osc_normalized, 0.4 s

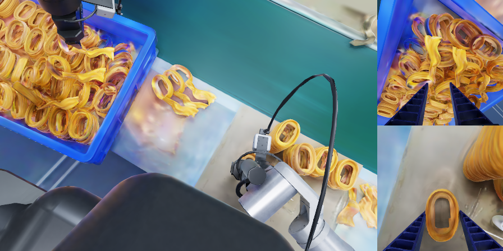R 301 -130 32, 33 9 -94, 27 -96 0, 60. L 379 435 206, -4 5 -100, -82 -57 0, 40. Camera 143 -3 870, 22 11 -97, 44 -90 0

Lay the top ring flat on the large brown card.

[-0.002, 0.010, -0.050, 0.000, 0.000, 0.000, 0.64, 0.000, 0.000, 0.000, 0.000, 0.000, 0.000, 0.22]
